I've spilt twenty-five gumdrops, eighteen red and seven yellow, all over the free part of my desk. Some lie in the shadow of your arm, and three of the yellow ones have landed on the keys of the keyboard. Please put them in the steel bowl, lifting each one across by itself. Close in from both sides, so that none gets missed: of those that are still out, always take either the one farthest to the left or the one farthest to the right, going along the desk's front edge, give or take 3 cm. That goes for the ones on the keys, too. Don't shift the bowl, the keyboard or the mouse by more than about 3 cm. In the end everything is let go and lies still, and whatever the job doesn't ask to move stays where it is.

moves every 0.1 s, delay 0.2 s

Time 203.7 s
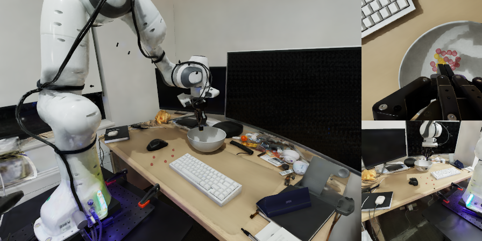C520 R524605473500600502482498598005e448473408

R519551521
R514536515
R510518510
R506507506
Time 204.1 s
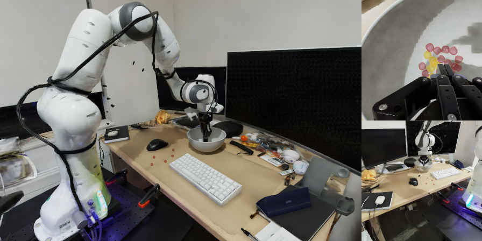C520 R529622479499600500482500598005e457483419

R504501504
R502499502
hold
hold
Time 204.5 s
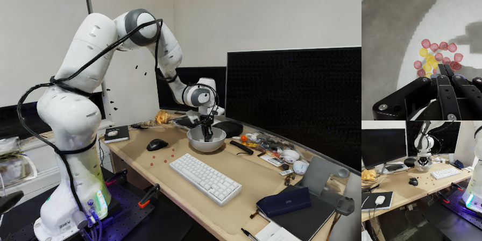C520 R530623480500600500482500598005e458485421

hold
hold
R500500500500501500526
R500500500500501500526
R497493499500500500524
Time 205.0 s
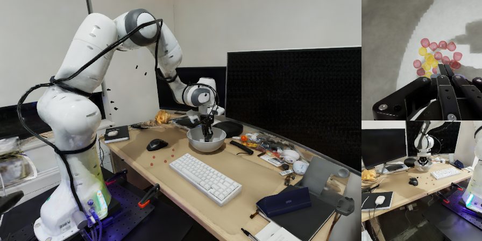C520 R530623480500600500483500599012e458485421

R494485498500500500514
R484467495500500500505
R474449492
R454433485
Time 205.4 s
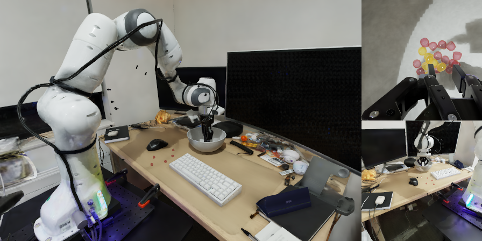C520 R530621481500600501484499599031e456483419

R437423477
R418432468
R405445461
R398473456
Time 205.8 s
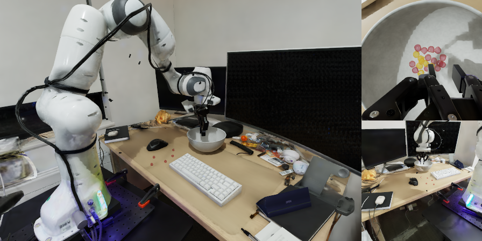C520 R520604481500600502484498599031e448474412

R395496454
R400519456
R406534460
R417542464
